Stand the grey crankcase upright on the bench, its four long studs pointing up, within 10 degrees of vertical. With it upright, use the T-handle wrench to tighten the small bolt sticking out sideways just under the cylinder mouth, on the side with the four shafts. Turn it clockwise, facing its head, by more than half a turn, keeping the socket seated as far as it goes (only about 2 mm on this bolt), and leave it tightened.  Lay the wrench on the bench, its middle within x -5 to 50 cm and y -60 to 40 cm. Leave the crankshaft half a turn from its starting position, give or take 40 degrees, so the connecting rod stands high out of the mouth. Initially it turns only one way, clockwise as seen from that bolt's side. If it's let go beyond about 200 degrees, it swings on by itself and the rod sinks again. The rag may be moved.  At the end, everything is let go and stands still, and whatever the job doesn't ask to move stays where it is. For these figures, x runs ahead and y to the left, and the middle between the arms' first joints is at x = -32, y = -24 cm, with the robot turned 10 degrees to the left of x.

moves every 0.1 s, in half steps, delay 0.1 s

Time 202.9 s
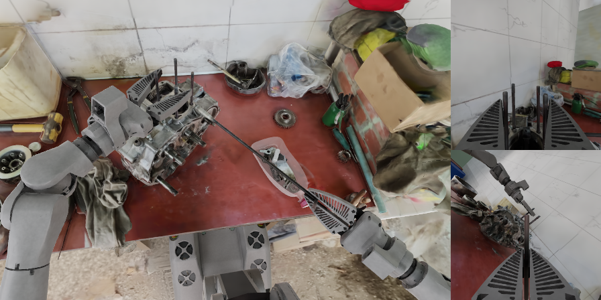C562 R563651302424501565547433557009e637609181 L480630364558509581581500441088e426630210

R500504498479500517500e508492503 L505500495
R500504498479500517500e506494501 L507500497
R500502500481500515500 L507500497
R500504500479500515500 L505500495
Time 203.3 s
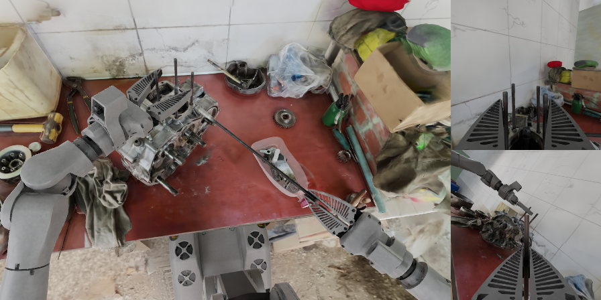C562 R563651302424501565554447565009e640607182 L480630364558509581581500441088e426630210

R500506500479500515500 L505500495
R498504498482500513500e504494501 L507500497
R498504498484500512500e499498496 L507500497
R500500500488500510500 L507500495
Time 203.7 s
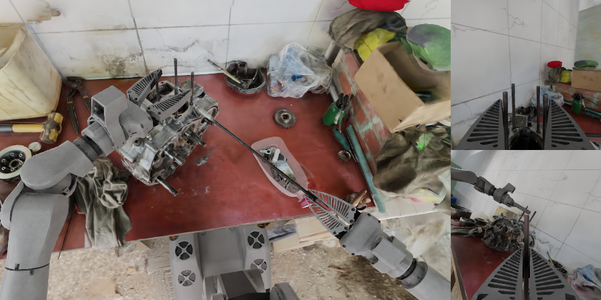C562 R563652302423502564559462571009e642605183 L480630364558509581581500441088e426630210

R500500500490500509500 L505500495
R500502500493500505500 L505500497
R500502500495500503500e489504490 L507500497
Re486506490 L507500495
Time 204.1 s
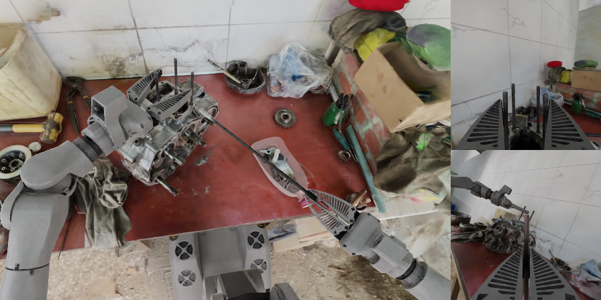C562 R563652301423502564560467573009e643605183 L480630364558509581581500441088e426630210

R503498505 L505500495
R503498505 L505500497
R501498504 L507500497
R502498502 L507500497
L505500497
L505500495
L507500495
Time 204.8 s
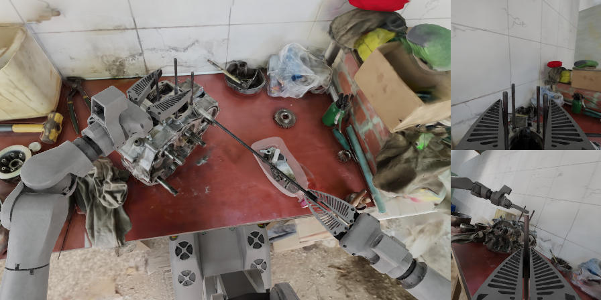C562 R563652302423502564560468573009e641605182 L480630364558509581581500441088e426630210

R500500502 L507500497
L505500497
R498500502498500502500 L505500497
Re487506490 L507500497
R494500497495500503500e487506490 L507500495
R498498502493500507500 L507500495
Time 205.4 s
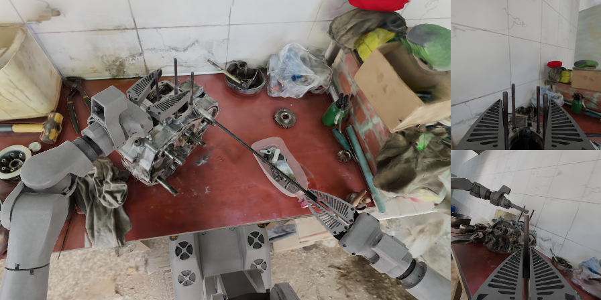C562 R563652302424502565561470573009e641606182 L480630364558509581581500441088e426630210

R498498500488500510500 L507500497
R495502495486498510500e500496498 L507500497
R495504493484498512500e499496496 L507500495
R496502497482500513500 L507500495
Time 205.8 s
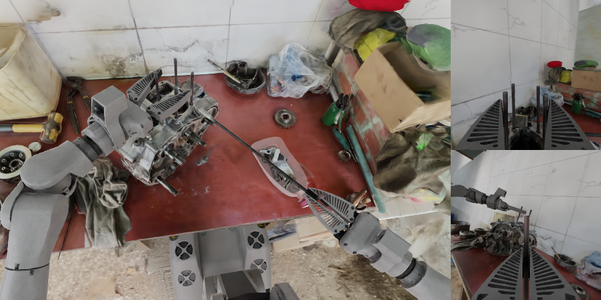C562 R563651303424502565563482575010e641605182 L480630364558509581581500442088e426630210

R497502495481500515500 L507500495
R495504493479498517500 L507500497
R495504493479498517500 L507500497
R495504493479498515500e497496493 L507500495
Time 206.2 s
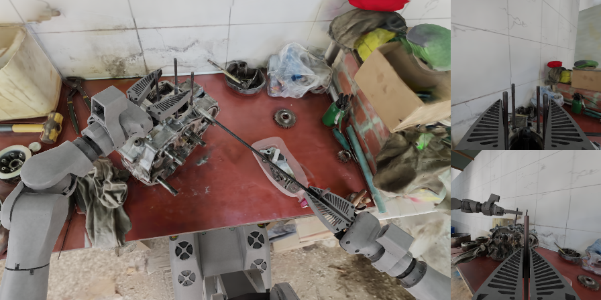C562 R564651303424501565565501576010e642603182 L480630364558509581581500442088e426630210

R493504493481498515500e490498488 L507500495
R498502498481500515500 L507500497
R498502498481500515500 L507500497
R495502495479498515500 L507500495
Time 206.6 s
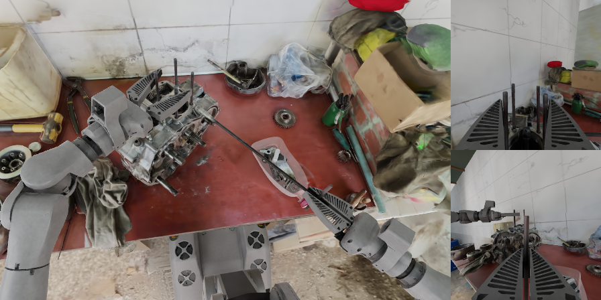C562 R564651303424502565564519574010e642602181 L480630364558509581581500442088e426630210

R495502493479498515500e493498491 L507500495
R493502493481498515500e486502486 L507500497
R498500498481500517500 L507500497
R500500500481500517500 L507500495
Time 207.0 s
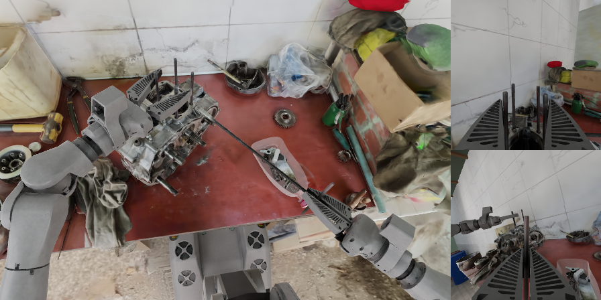C562 R563652303424502565561537570010e642601180 L480630364558509581581500442088e426630210

R495500495481498515500 L507500495
R495500495481498515500e488502488 L507500497
R495500495481498515500e482506485 L507500497
R498500500481500515500 L507500495
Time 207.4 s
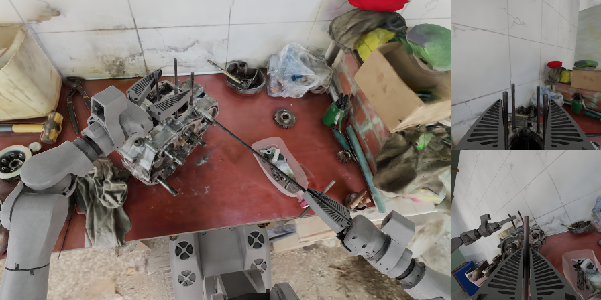C562 R563652302424502565556553564010e642600180 L480630364558509581581500442088e426630210

R500498500481500515500 L507500495
R497498495481498517500e491502492 L507500497
R495500493481498517500e484508489 L507500497
R498500500481500515500 L507500495
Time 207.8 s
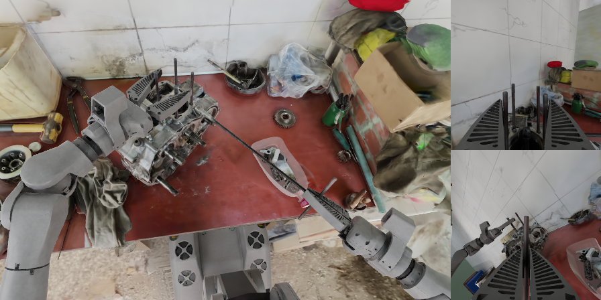C562 R563652302424502564548568555010e641600179 L480630364558509581581500442088e426630210

R500498500481500515500 L507500495
R496498497481498515500e489506492 L505500497
R495500495481498515500e484512489 L505500497
R498498500481500517500 L505500497
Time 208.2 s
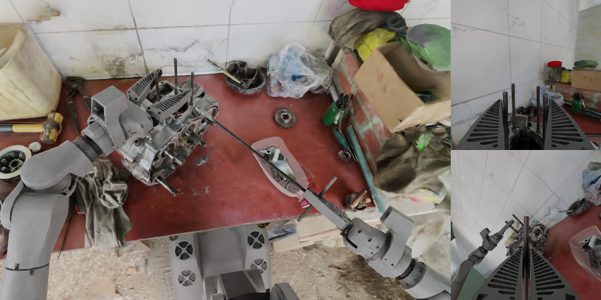C562 R563652302423503564540580545010e640601178 L480630364558509581581500441088e426630210

R500498500481500517500 L507500497
R498498500481500515500 L507500497
R498502498481500515500e483514493 L505500497
R497502495481498515500e477520490 L505500495
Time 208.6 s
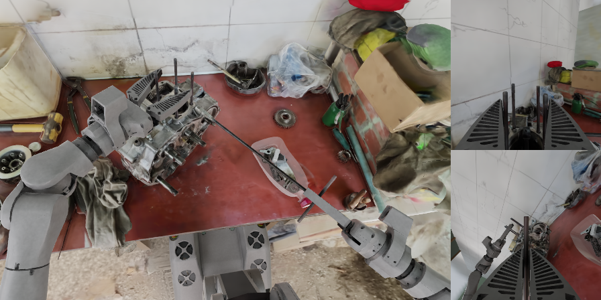C562 R563652302424502564530589533010e639602178 L480630364558509581581500442088e426630210

R500498500481500517500 L507500495
R502500502481500517500 L507500497
R502502502481500515500 L507500497
R500502500482500513500e485516495 L505500497
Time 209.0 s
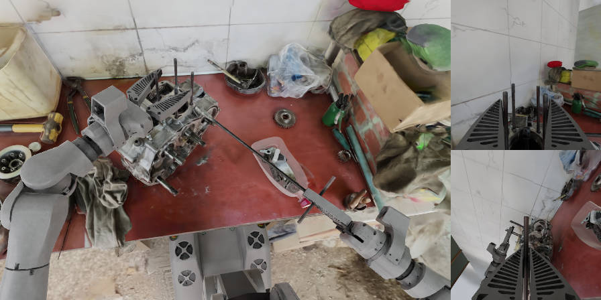C562 R563651303424501565519596520010e637604177 L480630364558509581581500441088e426630210

R498502498482500513500e477522492 L505500497
R500498500486500514500 L507500497
R502500502488500510500 L507500497
R502502502491500507500 L507500495
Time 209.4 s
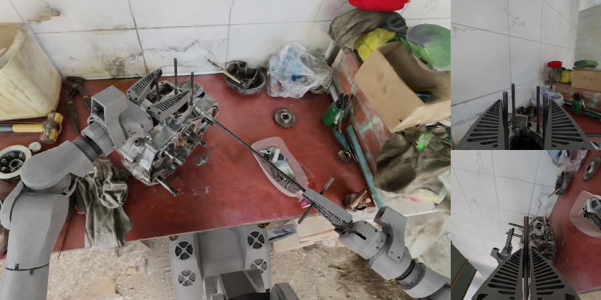C562 R563651303424502564510599509010e635606177 L480630364558509581581500441088e426630210

R500502500495500503500e481518495 L505500495
R498502498498498502500e475522492 L505500497
L507500497
L507500497
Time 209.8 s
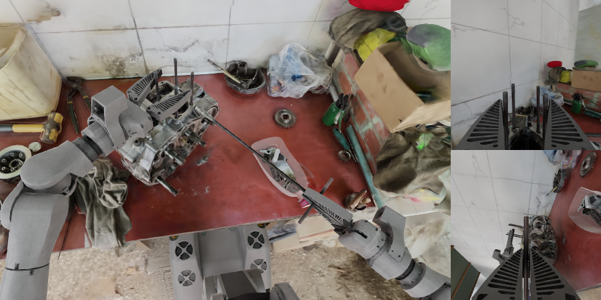C562 R563651302423502564507600506010e633608176 L480630364558509581581500441088e426630210

L505500497
L505500497
L507500497
L507500497
L505500497
L505500497
R500502500500500498490 L507500497
L507500497
L505500497
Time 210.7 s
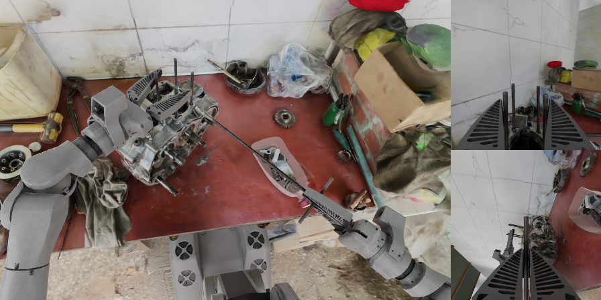C562 R563651303423502564507600506009e633608176 L480630364558509581581500441088e426630210

L505500497
L507500497
L507500497
L505500497
R505502497 L505500497
R507502493 L507500497
R517502485 L507500497
R526504478e480500485 L505500497
R524508476498502500491e465502478 L505500497
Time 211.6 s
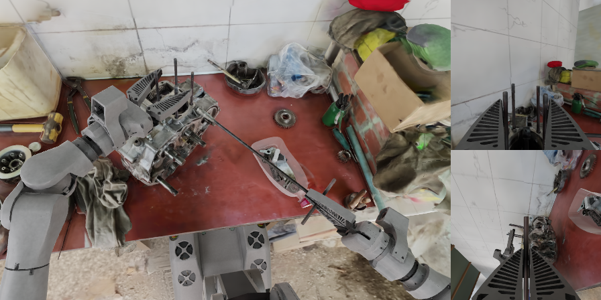C562 R565651300423502564508599507009e631608175 L480630364558509581581500441088e426630210

R522508479498506502491 L505500497
R510516486496516501491 L505500497
R500528488494522501491 L507500497
R491530490493526503491e398498455 L507500497500500498514
